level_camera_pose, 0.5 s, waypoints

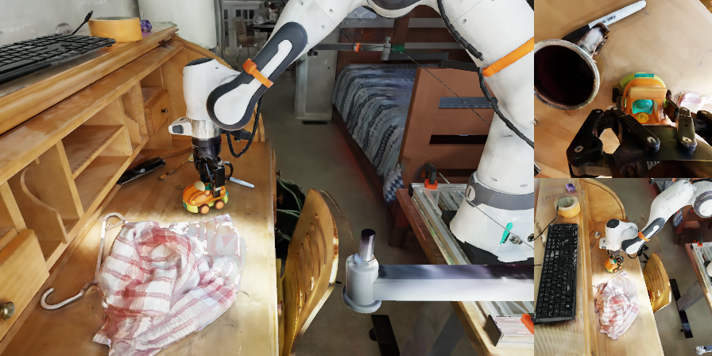R -156 489 816, -1 100 0, 57 1 -83, 69. Camera 532, 0 48 87, 100 0 0
R461622454499600500557501417069

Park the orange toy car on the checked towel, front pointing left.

R462611454500600500557500418029
